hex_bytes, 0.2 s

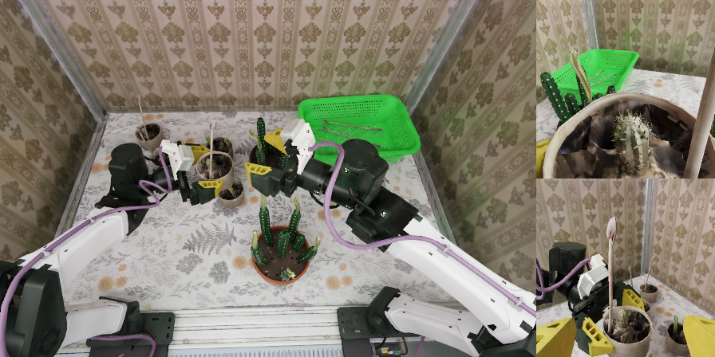R -7 447 340, -87 5 49, 50 -1 87, 69. L -117 587 398, 93 11 36, 36 0 -93, 82. Camera 840, 1 84 54, 100 -2 0

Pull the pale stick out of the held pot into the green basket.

8008008008008008003F88058027FE8057FD8083C5
